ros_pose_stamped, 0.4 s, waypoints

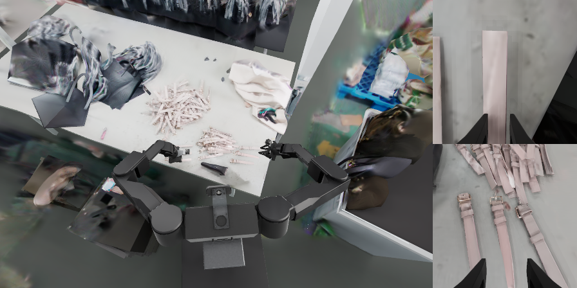R 446 -279 122, 35 74 -57, 90 -43 0, 31. L 457 226 45, -1 -28 -96, -100 2 1, 17. Camera -139 9 1354, 47 -1 -88, -7 -100 -2
right_pose: {position: {x: 0.4455, y: -0.2787, z: 0.1224}, orientation: {x: -0.748, y: -0.474, z: -0.392, w: 0.247}}
right_gripper: {position: 0.0315}
left_pose: {position: {x: 0.4567, y: 0.2263, z: 0.0451}, orientation: {x: 0.693, y: -0.707, z: 0.097, w: 0.105}}
left_gripper: {position: 0.0165}

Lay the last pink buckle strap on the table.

right_pose: {position: {x: 0.4455, y: -0.2786, z: 0.1224}, orientation: {x: -0.748, y: -0.474, z: -0.392, w: 0.247}}
right_gripper: {position: 0.0318}
left_pose: {position: {x: 0.4696, y: 0.2200, z: 0.0190}, orientation: {x: 0.690, y: -0.709, z: 0.099, w: 0.106}}
left_gripper: {position: 0.0113}
